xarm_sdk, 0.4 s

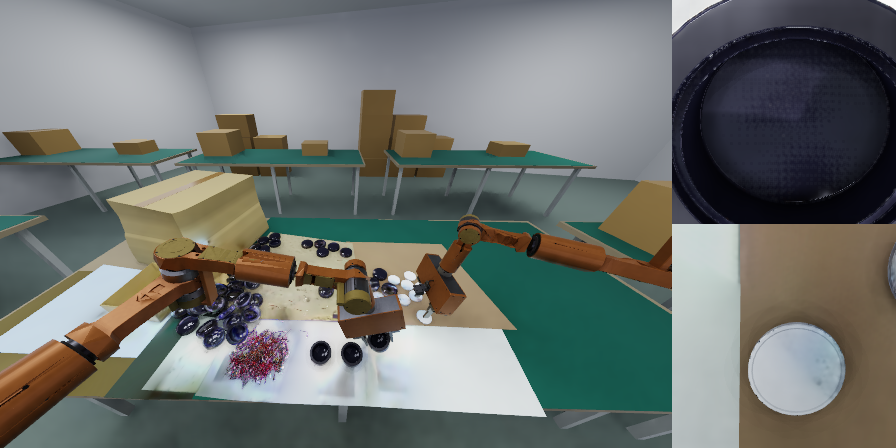R 737 -286 85, 0 16 -99, 100 -1 0, 65. L 638 -124 72, -3 -29 -96, 0 -96 29, 62. Base. Camera 366 1 635, 84 -1 -54, -1 -100 0
right.set_servo_cartesian([737.3, -285.9, 84.7, 179.9, -9.5, 89.4])
right.set_gripper_position(658)
left.set_servo_cartesian([637.6, -123.7, 72.1, 163.3, 1.5, -0.2])
left.set_gripper_position(630)
base.move(0.0, 0.0, 0.0)

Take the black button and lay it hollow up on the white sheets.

right.set_servo_cartesian([739.8, -296.0, 78.9, 179.9, -5.2, 89.4])
right.set_gripper_position(610)
left.set_servo_cartesian([630.7, -128.1, 65.5, 167.8, 1.2, 0.1])
left.set_gripper_position(563)
